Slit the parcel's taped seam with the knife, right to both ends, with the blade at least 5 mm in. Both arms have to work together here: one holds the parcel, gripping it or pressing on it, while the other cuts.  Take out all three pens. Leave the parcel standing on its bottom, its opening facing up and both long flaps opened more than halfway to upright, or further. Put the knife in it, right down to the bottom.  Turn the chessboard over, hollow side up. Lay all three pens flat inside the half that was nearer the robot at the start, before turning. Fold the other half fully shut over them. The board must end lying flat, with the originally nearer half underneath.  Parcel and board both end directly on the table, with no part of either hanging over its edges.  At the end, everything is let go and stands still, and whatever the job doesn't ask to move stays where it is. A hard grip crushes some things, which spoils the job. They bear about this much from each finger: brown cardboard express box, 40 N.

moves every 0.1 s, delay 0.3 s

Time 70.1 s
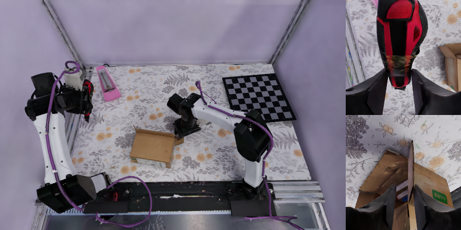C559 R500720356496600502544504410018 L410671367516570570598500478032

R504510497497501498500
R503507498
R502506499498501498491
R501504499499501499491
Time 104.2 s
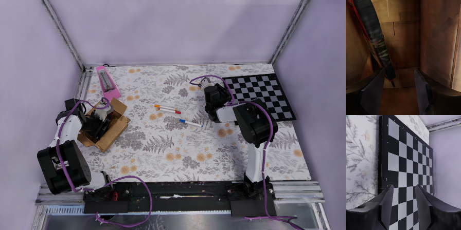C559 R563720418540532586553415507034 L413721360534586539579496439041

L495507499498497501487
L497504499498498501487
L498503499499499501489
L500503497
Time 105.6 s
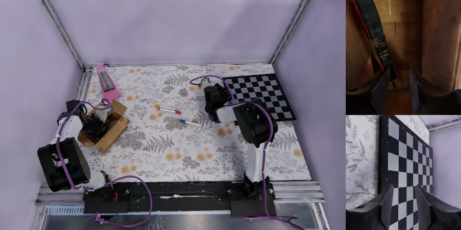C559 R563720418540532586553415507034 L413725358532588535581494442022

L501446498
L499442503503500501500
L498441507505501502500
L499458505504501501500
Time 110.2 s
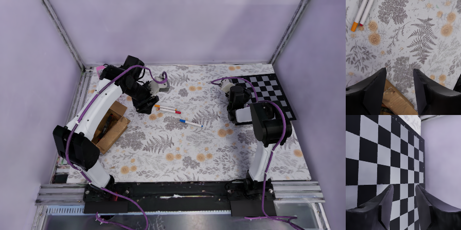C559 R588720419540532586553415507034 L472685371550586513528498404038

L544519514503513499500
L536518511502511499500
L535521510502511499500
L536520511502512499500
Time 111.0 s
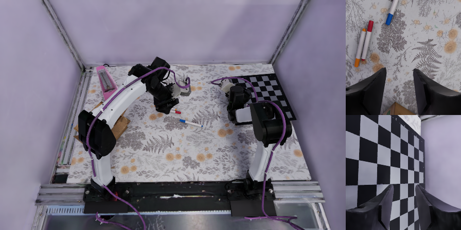C559 R588720419540532586553415507034 L493693377551586504507500400038

L540528511502515496500
L542537508501517497500
L539542506501517497500
L533541504501516497500
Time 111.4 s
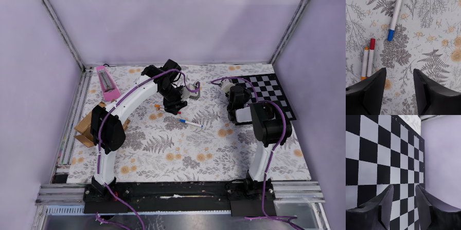C559 R588720419540532586553415507034 L502700379551586499496501400038

L525530503501512497500
L522524503501510496500
L520520502501508497500
L518521501500507497500
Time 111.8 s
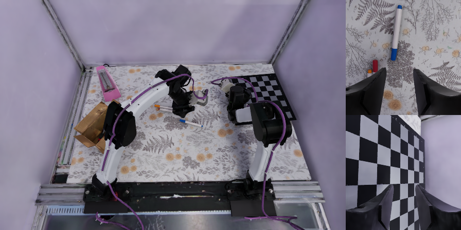C559 R588720419540532586553415507034 L509710380550586492485500401038

L517523500499507498500
L515522498498506498500
L514520499498506498500
L514517498498505498500
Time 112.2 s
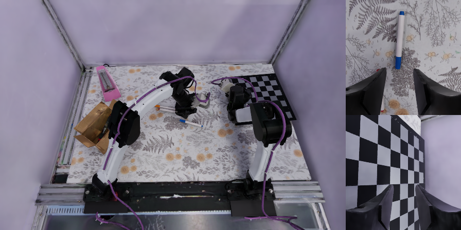C559 R588720419540532586553415507034 L512715382550586491479502402038

L514516498499505498500
L513517496498505498500
L512517496498505499500
L510515497498504498500
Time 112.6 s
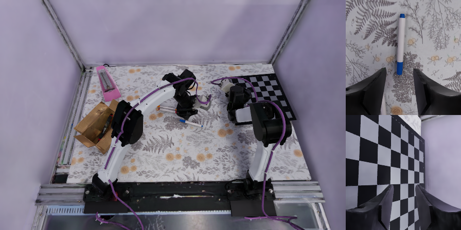C559 R588720419540532586553415507034 L514719382550586489477501403038

L509512497498504498500
L508510496498503498500
L507510496498503499500
L507510496498503499500
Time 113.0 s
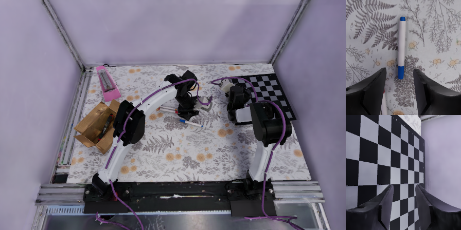C559 R588720419540532586553415507034 L515720382550586488475501403038

L507509496499502499500
L505507497
L503502499
L500502499
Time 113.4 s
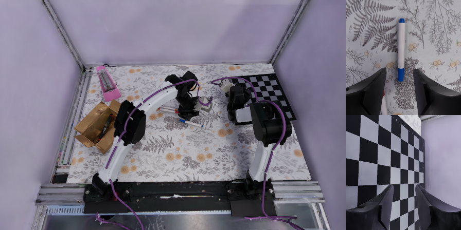C559 R588720419540532586553415507034 L516722382550586486474500404038

L497503499
L497503499
L496503498
L497502499
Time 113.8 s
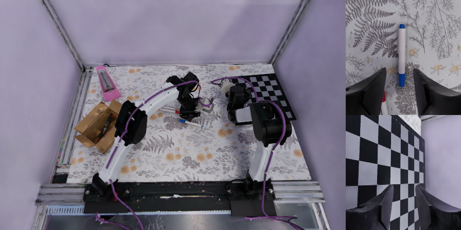C559 R588720419540532586553415507034 L518722382551585486472501404038

L497501499
L499498500
L498498501
L499498501
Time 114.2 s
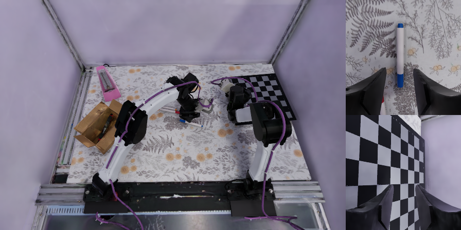C559 R588720419540532586553415507034 L517723381550585486472500404038

L499498501
L501505503501500499500
L504513506502500498500
L504521505
L504523505
L504519504
L504516504
L503515504
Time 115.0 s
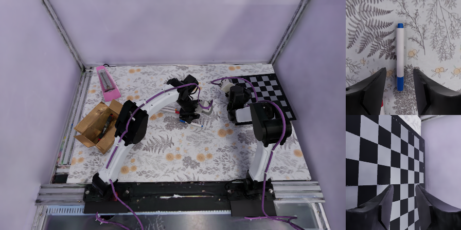C559 R588720419540532586553415507034 L517728381551585486472500404038

L502516502500500500500
L501515502
L502512502
L500514501
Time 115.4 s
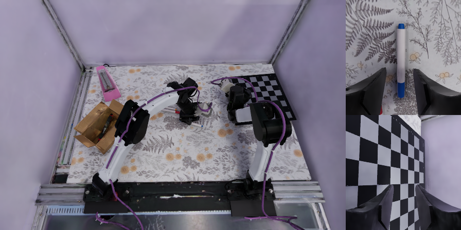C559 R588720419540532586553415507034 L517731382551585487472501404038

L499515499
L498516498498500502500
L498515498
L499512500
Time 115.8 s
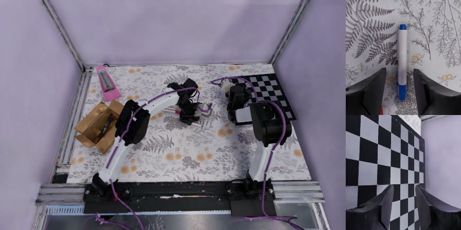C559 R588720419540532586553415507034 L518732382552585487472502404038

L500511500
L500510501499500501495
L499510500499500501495
L499510500499500501494
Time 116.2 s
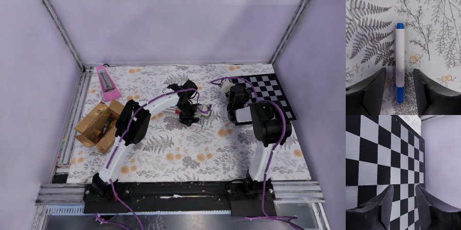C559 R588720419540532586553415507034 L517734381551585486472501404038

L500509500499500501494
L499508500499500501495
L499506500499500501494
L500502501500500500494
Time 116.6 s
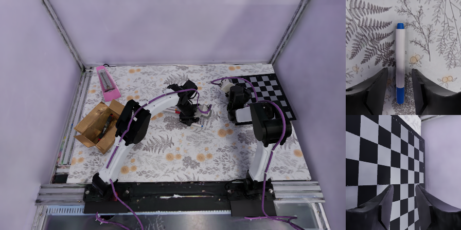C559 R588720419540532586553415507034 L517735382551585486472501404032

L501498501501500500494
L501498501501500500494
L500498501500500500495
L500498501
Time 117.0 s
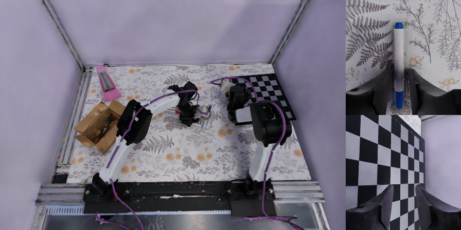C559 R588720419540532586553415507034 L517737381550585485472500404024

L500498501
L501498500
L500498500
L500498501501500500495
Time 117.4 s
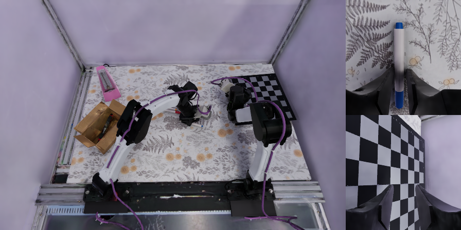C559 R588720419540532586553415507034 L517737381550585485472500404019

L500498501500500500495
L500498501500500500494
L500498501500500500494
L501498500501500500495
L501499500501500500495
L500499500500500500495
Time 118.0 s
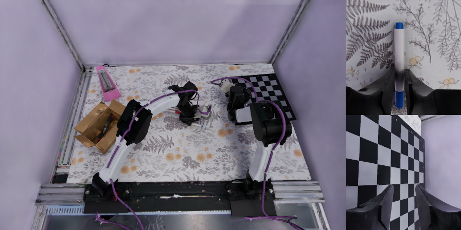C559 R588720419540532586553415507034 L517737381550585485472500404013

L500499501500500500495
L500499501500500500507
hold
hold
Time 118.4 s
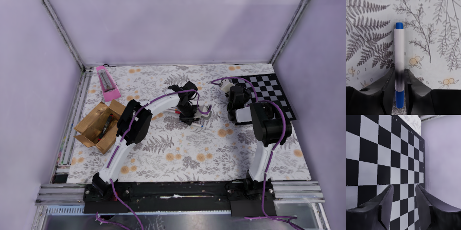C559 R588720419540532586553415507034 L517737381550585485472499404012

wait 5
L496493499
L492485498499501501500
L481479504
L471474511501501499500
L471476513
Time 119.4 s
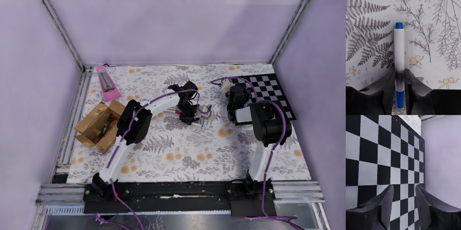C559 R588720419540532586553415507034 L517736381550585485472499404012

L465478515502500497500
L464478513503500497500
L470478508502501497500
L468480508502501497500
